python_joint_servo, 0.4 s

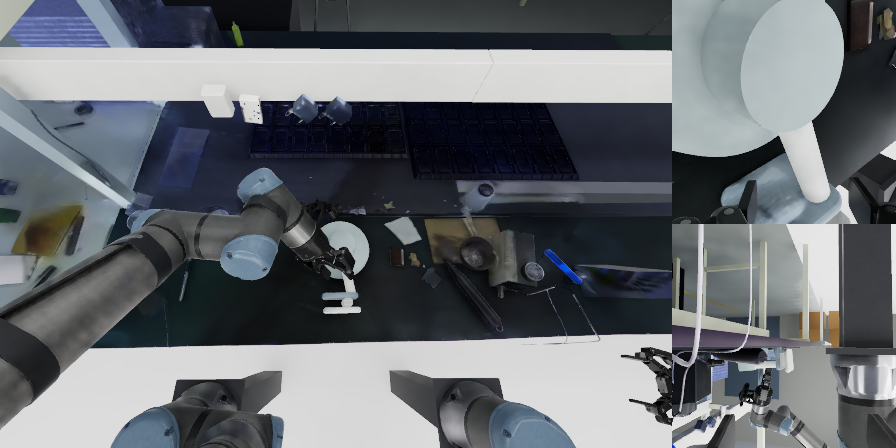R joints -165 -135 -90 -123 118 5, 84 -660 48, 22 96 -19, -97 23 -1, 88. L joints -96 -94 -128 -68 59 14, 313 -2 91, -33 -49 -81, -16 -81 56, 65. Camera 149 13 746, 42 -1 -91, 0 -100 1
right.servo_j([-2.883, -2.352, -1.578, -2.140, 2.051, 0.089])
right.gripper.move(0.088)
left.servo_j([-1.673, -1.634, -2.226, -1.189, 1.022, 0.249])
left.gripper.move(0.065)

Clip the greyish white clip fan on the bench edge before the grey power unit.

left.servo_j([-1.741, -1.714, -2.288, -1.006, 1.007, 0.169])
